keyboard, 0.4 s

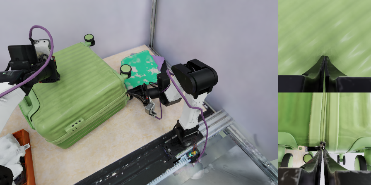R -49 630 472, -98 7 -20, -7 -100 -1, 4. L -362 483 460, -7 57 82, 100 1 8, 0. Camera 753, 0 80 60, 100 0 0

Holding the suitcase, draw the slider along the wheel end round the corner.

R> a7 f3 s14 k1 q2 x1
